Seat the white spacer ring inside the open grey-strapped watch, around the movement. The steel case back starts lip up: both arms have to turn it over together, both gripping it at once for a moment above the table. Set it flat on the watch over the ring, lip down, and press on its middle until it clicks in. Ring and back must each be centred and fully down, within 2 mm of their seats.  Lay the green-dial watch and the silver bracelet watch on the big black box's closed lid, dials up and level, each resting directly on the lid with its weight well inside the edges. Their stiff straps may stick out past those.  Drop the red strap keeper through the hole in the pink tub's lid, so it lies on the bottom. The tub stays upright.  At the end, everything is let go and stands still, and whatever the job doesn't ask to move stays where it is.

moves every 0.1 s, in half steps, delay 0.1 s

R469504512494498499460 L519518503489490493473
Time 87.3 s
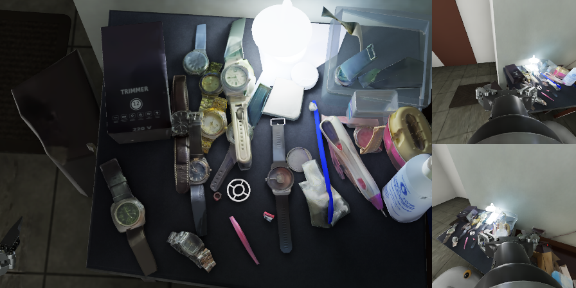C572 R588709302477560577596500529103e591660156 L425710299520560577597499476104e439671157

R441510525489498495460 L537536507478482487473
R403504542487494494460 L565544517471474480480e260376516
R383508547483494494474e711452631 L579578503454468476495e240398574
R371510547481490495486e750426709 L598602496441460470500e273458636
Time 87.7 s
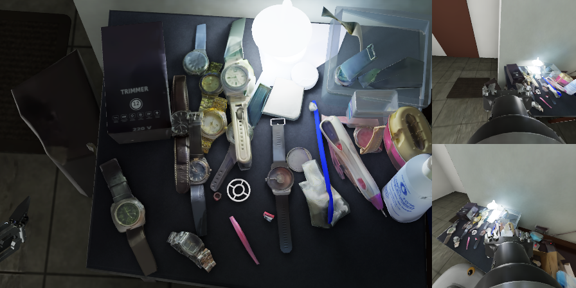C572 R577711308479567572596500528059e603662166 L430713304516565574599489488077e423665159

R366526539472490490494e718440784 L609620486431456467500e338532669
R362542536470490486500e642488815 L611632482425454468500e409592683
R371554531467490480500e567518816 L610638478421454467500e464624687
R384576525464482473500e518510821 L606640481421458471500e501628690
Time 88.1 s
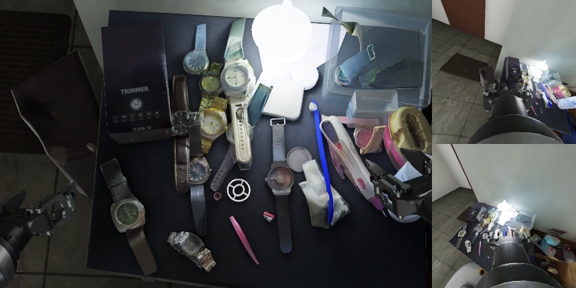C572 R549715317475576560595505532049e633659210 L445728307515581557592468522076e403671182

R388590524461474465500e481484834 L598632490426462476500e524618682
R396608519458466460500e448462831 L577624503440482503500e535598685
R400622518457462456500e415444821 L548608521460504528500
R412632519459460453500e385426799 L529590516472508528500
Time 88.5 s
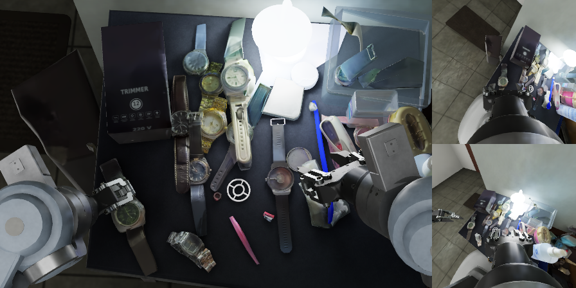C572 R530727317475587542590505543049e630660248 L459750306510597524586480547076e405688210

R426632521463462455500e358412765 L522574513477508522500e462476647
R447624528470468460500e348406712 L497550508484506516500e454462614
R462606534478476471500 L490530512492502511500
R479588523481482479500 L498516500495500505500
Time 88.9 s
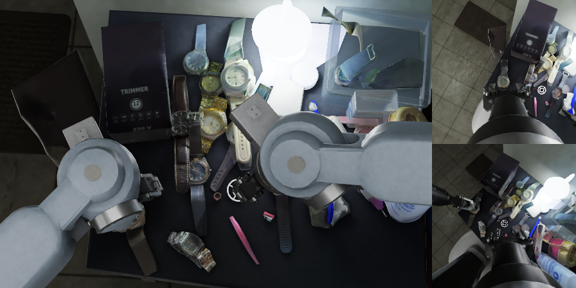C572 R511754316492599509575500566049e602646295 L463764309497600509590499544076e403687236

R487574520484486484500e376434576 L502508498e480478529
R499548522490492487500e412450547 Le472472530
R505530521497496490500 L492500503
R503514510
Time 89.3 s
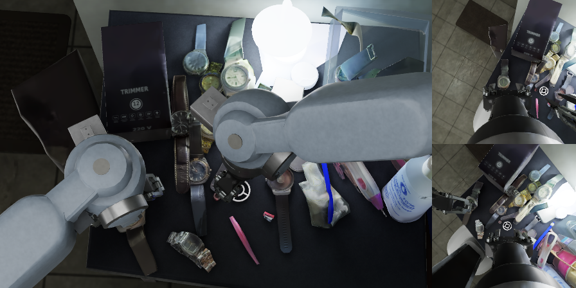C572 R509765319500600500570500571049e583637307 L463764309496600508590500544076e401684240

R503506504e489490506 Le493492507
Le493492509
hold
hold
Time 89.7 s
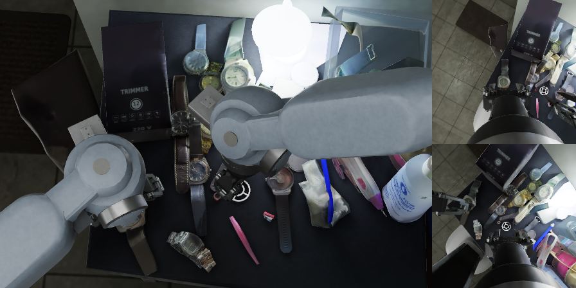C572 R509766319501600500570500571049e581636308 L463764309496600508590500544076e400684241

hold
hold
hold
hold
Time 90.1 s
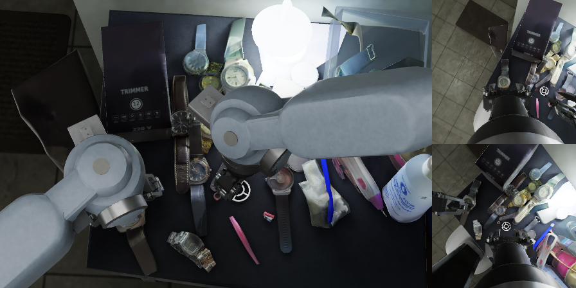C572 R509766319501600500570500571049e580637308 L463764309496600508590500544076e400683241

hold
R498524500 L496520499502502500500
R496548501 L492540499
R500552498 L489548492
R502542500e467500507 L493544495e496492513
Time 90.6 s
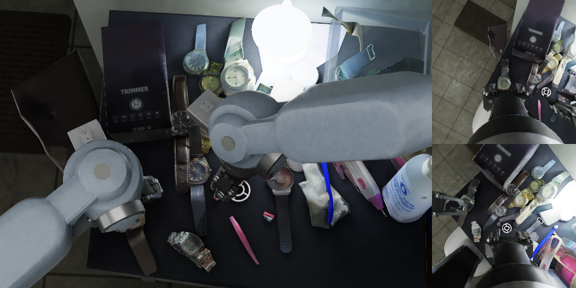C572 R508771319500600500570500571049e578639308 L462769309497600509590499544076e399683241

R502528502e467484511 L499534496e495490519
R505516505 L494522501
R505508505 L498510502
hold
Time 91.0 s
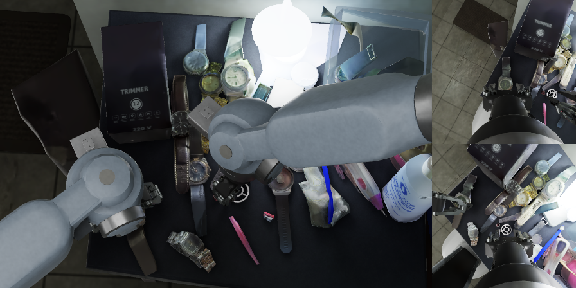C572 R508776319500600500570500571049e573639309 L461775308496600508590500544076e399682242

R500504500502500500482 L502500502500502500464
R500504500502500500482 L502500502500502500464
R499504496500500502487 L502498500500500500475
R499500496500500502493 L502498500500500500487
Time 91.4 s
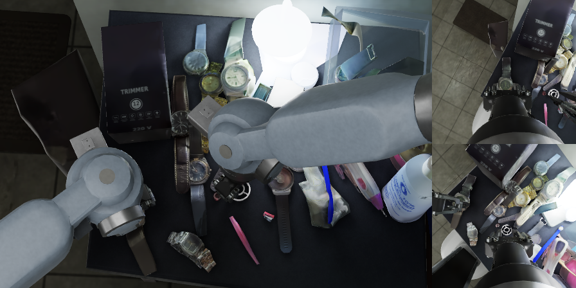C572 R509776320501600500570499571038e573639309 L461775308496600508590500543055e399682242

R499500496500500500493e496498501 L502500500500500500487
R499500496500500500493e492498501 L502500500500500500487
hold
hold
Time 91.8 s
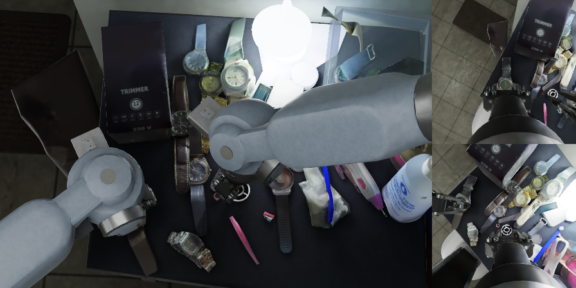C572 R508776319500600501570499571038e573638309 L462775308496600508590500543055e399682242

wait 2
R502480498 L500464500
R502460498 L500428502
R508458501505504503490 L503388520
R510468501509508509490e532466499 L504368528
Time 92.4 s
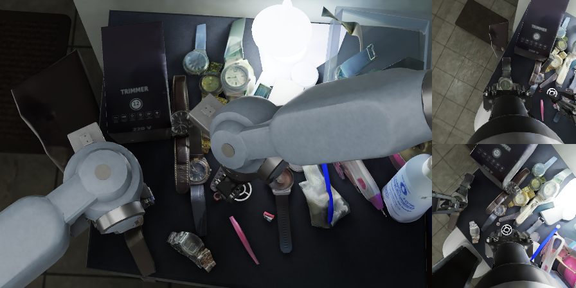C572 R509772319500600501571499571038e576635309 L461766308496600507590501543055e397679245

R517482493516516512490e548480493 L508388568504496499490e468422600
R521488493520518515490 L505418602504492501490e487418621
R526496484519518518490 L498462630502486502490
R526498482519520518490 L498494640502482502490
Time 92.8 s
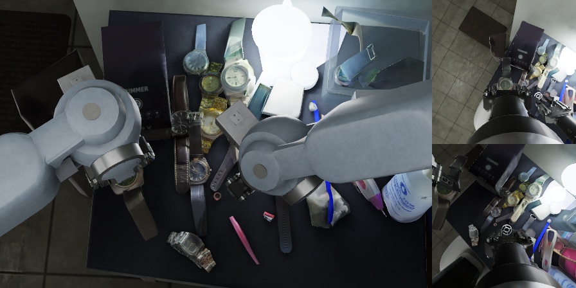C572 R512768320491598515579498561038e585632307 L463747322496600508588500547055e395668262

R524498482518520516490 L501510635500480500490
R522498483518518514490 L497508638500480500490e561480584
R514498488512512510490 L497506638500480500490e563470588
R510500488505508505490e528520482 L493506636500480502490
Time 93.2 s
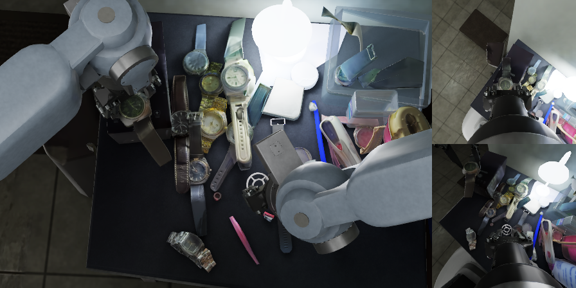C572 R517767318483594531587500549038e596636302 L465747353495600508581499559055e409666279

R504498497e516514488 L496508612498482502490
L493506590498486502490
R496498503 L493504562500490500490e536468539
R499498504 L492502540500492500490e516468530
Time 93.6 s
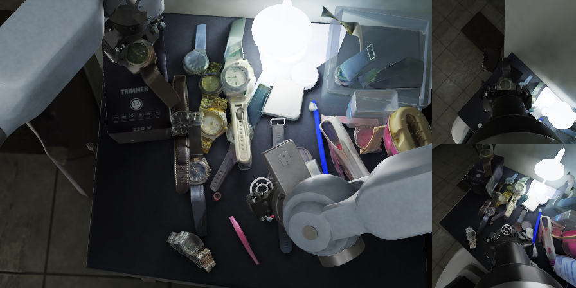C572 R518767317483593532588500548038e599638300 L467748370495600507576500565055e420663290

R499498504 L489502520
L497500507
hold
hold
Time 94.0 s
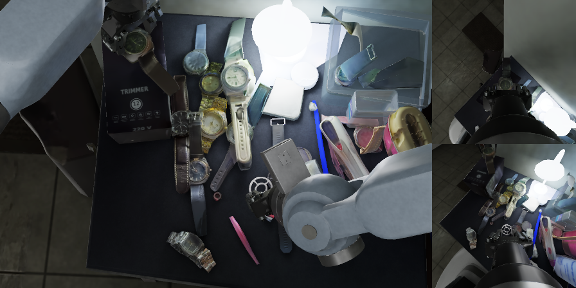C572 R517767318483593533588500547038e599638300 L465748374494600507574500567055e422659294

hold
R519508520 L500518502
R538514537 L500536502
R548518542 L498538498
R543518534 L497528496
R528520512e518510487 L498512500e499488506
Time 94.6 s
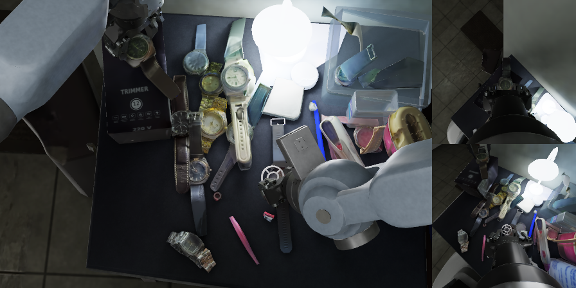C572 R523770324482593533588500547038e602637299 L465754374494600507574500567055e423660294

R520520497e514516486 L500504500e495484507
R508514487 L496498503
R505506491 L496500501
R503502495
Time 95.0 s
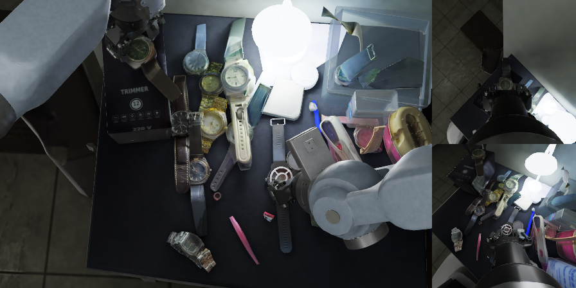C572 R527772324483593533588500547038e604639297 L466755374494600507575500567055e423659294

R503502495
R501500496
R501500496
R501500496
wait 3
R500502498500498500514 L500500502500500500517
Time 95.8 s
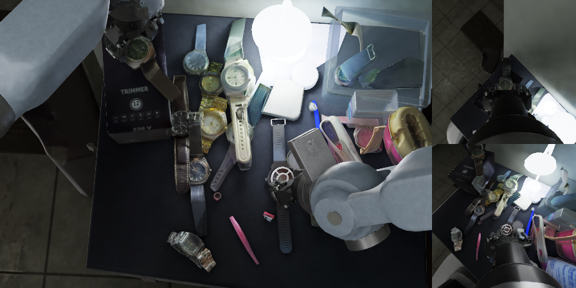C572 R527772323483593533588500547038e605639297 L465755374494600507574500567055e423659294

R500502498500498500508 L500500502500500500517
R500500500500500500505 L500500500500500500513
hold
hold
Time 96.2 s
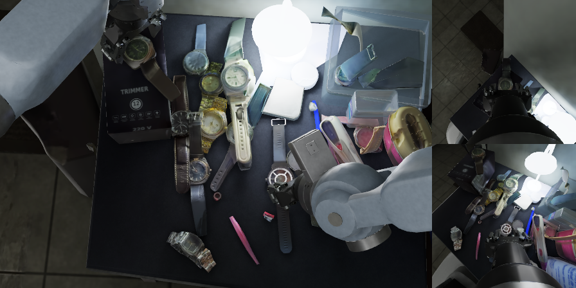C572 R527773323483593533588500548046e605639297 L465755374494600507574500567070e423659294

hold
hold
R495476495498506500478 L500468500
R494452489494514501478 L500436500
R485462480486536502485 L501434506
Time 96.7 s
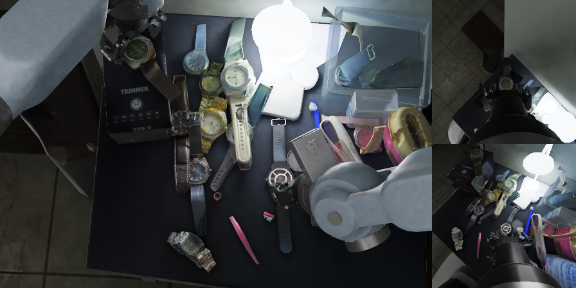C572 R527768322485594532590500543029e605639296 L465749374494600506574501567070e422658294

R484486472478554501500 L503454506
R477500463474560502500e490556487 L500482500
R479504467474562500500e490560483 L498492502
R479506469474562500500 L498496500
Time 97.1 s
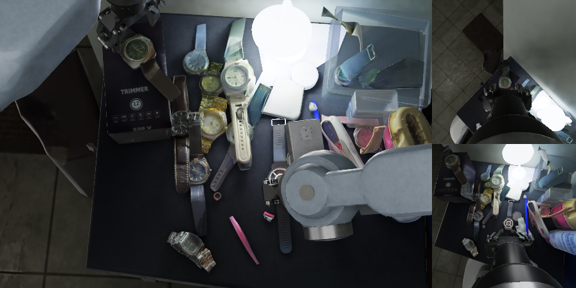C572 R525767316495598520600504506025e605643295 L466744374494600507575500567070e420655295

R480506471476560501500 L498496500e495486505
R484504476480550501500 Le495484505
R489504479484542498500e495550477 L496498503
R490504489490528499500e499546476
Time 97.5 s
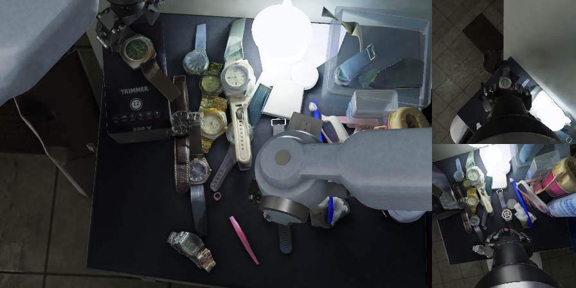C572 R522767309500600505594502466025e602652293 L465743374494600507574500567070e420654295

R492506489492518501500
R499502496496508501500
hold
hold
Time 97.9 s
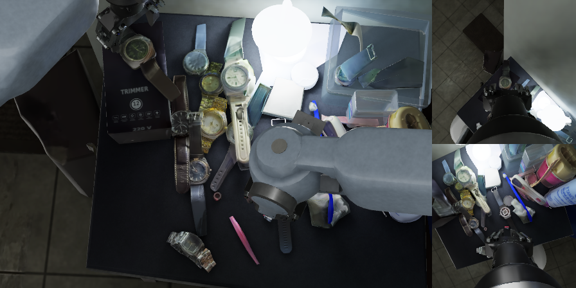C572 R520768308500600500590500456025e602657290 L465744374494600507574500567070e419654295

hold
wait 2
R502518500500512498500
R502536500498524498500
R502538498498518500500
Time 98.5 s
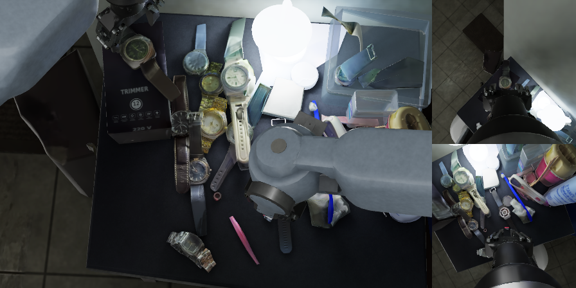C572 R521770308500600500587500451025e601659290 L465744374494600507574500567070e419653295

R502530502500508500500e499536476
R500524502e497534476
R499522496
R500512500
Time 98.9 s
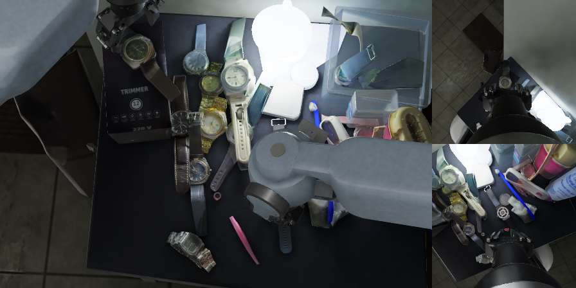C572 R521776308500600499584500446025e601664286 L465744374494600507574500567070e419653295

hold
R500502502500500500490
R500502502500500500490
R500502500500500500493
